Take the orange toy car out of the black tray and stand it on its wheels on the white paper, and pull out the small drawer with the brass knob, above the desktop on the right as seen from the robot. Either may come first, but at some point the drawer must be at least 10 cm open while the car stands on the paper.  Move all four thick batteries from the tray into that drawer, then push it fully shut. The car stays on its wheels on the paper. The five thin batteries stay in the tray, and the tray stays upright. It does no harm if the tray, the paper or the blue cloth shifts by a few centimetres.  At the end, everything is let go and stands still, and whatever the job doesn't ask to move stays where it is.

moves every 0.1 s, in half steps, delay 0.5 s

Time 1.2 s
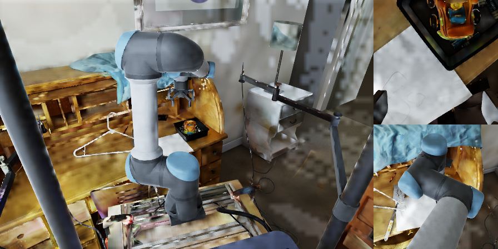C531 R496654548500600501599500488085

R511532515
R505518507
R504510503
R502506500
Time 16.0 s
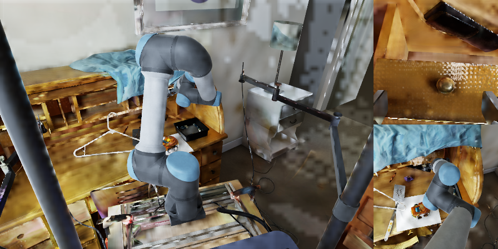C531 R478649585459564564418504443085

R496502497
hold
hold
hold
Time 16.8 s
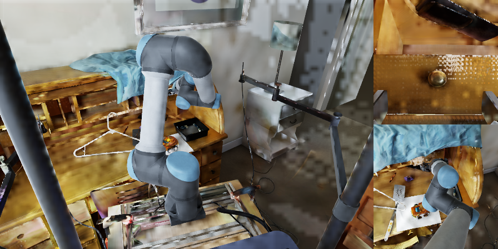C531 R476648584456561566417500444085

R491518514
R486524519
R482530525
R482532529
R482532529
R484526525
R484526527
R484524529
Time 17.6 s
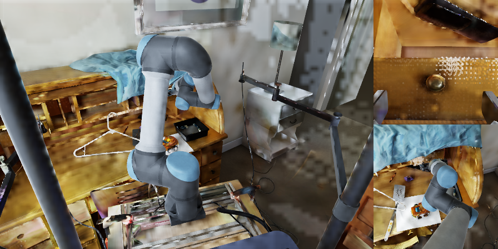C531 R474651586456562565417500444085

R487518524
R490512520
R493506513
R496502509
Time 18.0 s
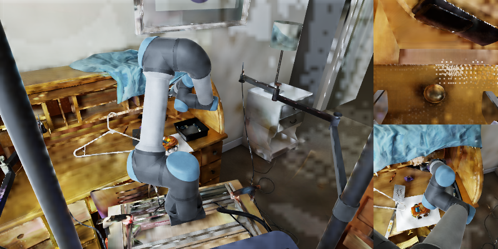C531 R472655588456562565417500444085

R499500506500500500460
R501498504500500500460
R501498504500500500460
R502498502500500500460
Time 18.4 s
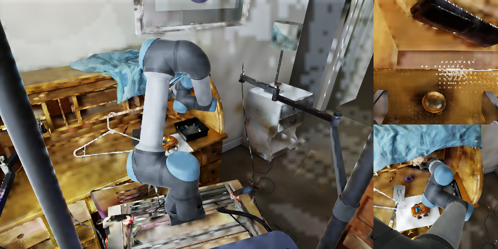C531 R471657591456562565417500444085

R502500500500500500460
R500500500500500500460
R500500498500500500460
R500500498500500500460
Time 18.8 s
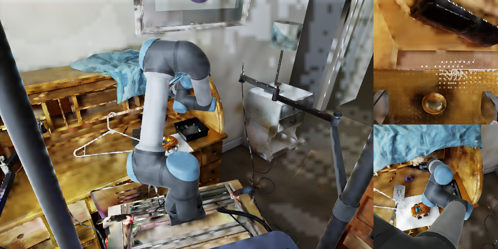C531 R470657591456562565417500444077

R500500498500500500471
R500502498500500500478
R500502498500500500478
R500500498500500500478
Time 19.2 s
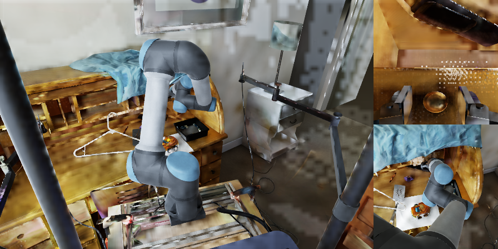C531 R470657592456561565417500444029

R500500498
R500500498
R500500500
R500500500
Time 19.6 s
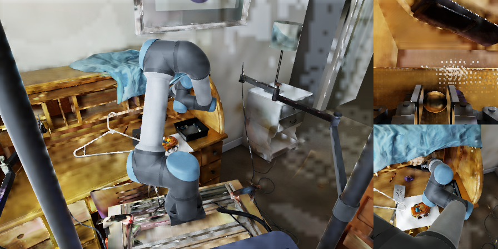C531 R470657592456561566417500444022

R508500489
R514500481
R521502470
R524500464
R527500461
R524500464
R526500463
R526500463
R527500461
R527500459
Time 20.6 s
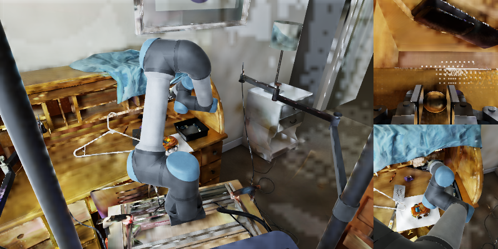C531 R473657588456561566417500444022

R529500457
R526500463
R526500463
R526500463
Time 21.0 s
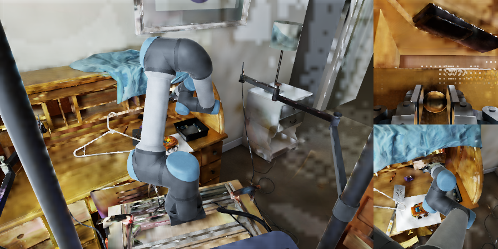C531 R476657584456561565417500444022

R527500461
R527500459
R529500459
R526500463
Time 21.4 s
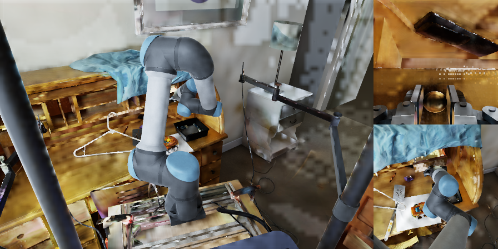C531 R479657579456561566417500444022

R524500464
R524500464
R520500472
R515500477
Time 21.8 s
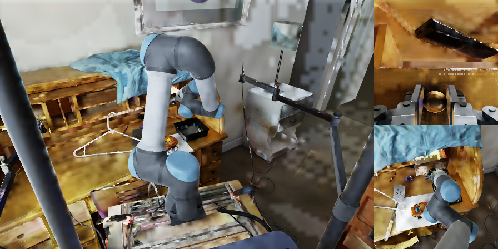C531 R482657575456561566417500444022

R512500484498500500520
R506500491498500500520
R503500495498500500520
R503500496500500500520
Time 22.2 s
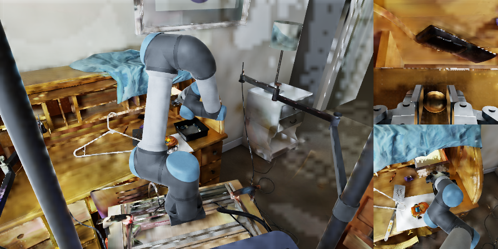C531 R485657570456561566417500444022

R502500498500500500513
hold
hold
R500496500
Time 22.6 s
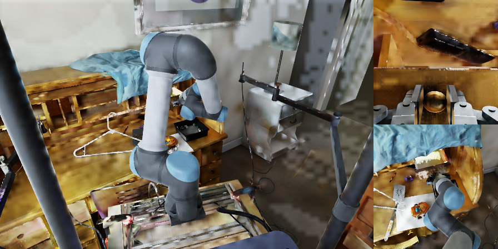C531 R486657569456562565417500444029

hold
hold
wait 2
R506488489500500500510
R515478477500500500510
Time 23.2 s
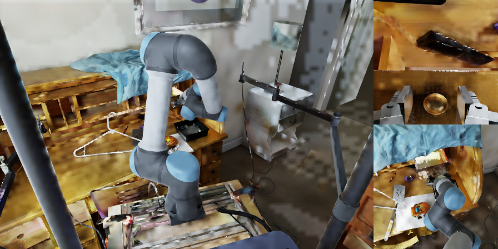C531 R486657568456562565417500444042

R527462461500500500523
R536450446500500500522
R530458455500500500513
R522470466500500500513
R512484480
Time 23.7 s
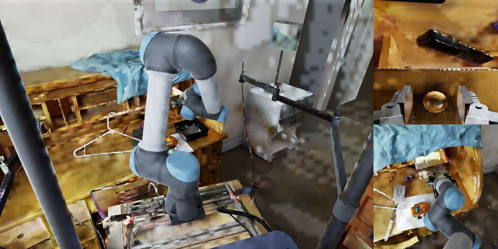C531 R486656568456562565417500444043

R506492489
R503498495
hold
hold
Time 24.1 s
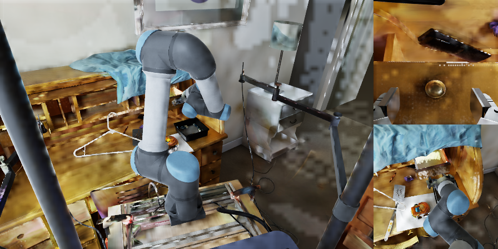C531 R490651562456562565417500444065

hold
hold
hold
R503510507496502497500
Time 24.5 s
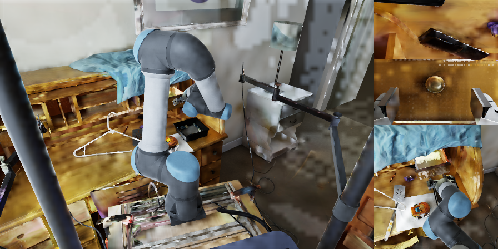C531 R491650561456561565417500444065

R510538520483504494500
R518576539466508487500
R527618555447512479500
R534654562433514470500
R534674560423514459500
R534678552418512452500
R528666541423508449500
R522640529432504453500
